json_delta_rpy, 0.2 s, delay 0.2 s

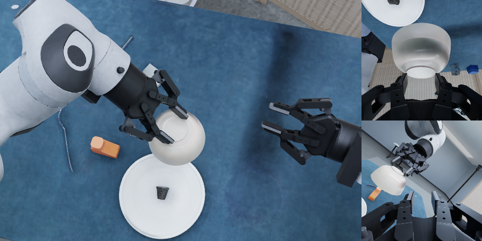R 523 -115 296, 7 100 -1, 77 -5 64, 30. L 458 65 278, -17 -73 -66, 98 -20 -2, 46. Camera 233 -22 1090, 28 9 -96, 30 -95 0

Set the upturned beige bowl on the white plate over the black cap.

{"right": {"position": {"x": 0.1, "y": -6.8, "z": 0.8}, "rotation": {"roll": -5.7, "pitch": -3.4, "yaw": 4.2}, "grip": 0.36}, "left": {"position": {"x": -13.5, "y": 0.5, "z": -19.9}, "rotation": {"roll": 0.6, "pitch": -0.2, "yaw": 2.3}, "grip": 0.07}}
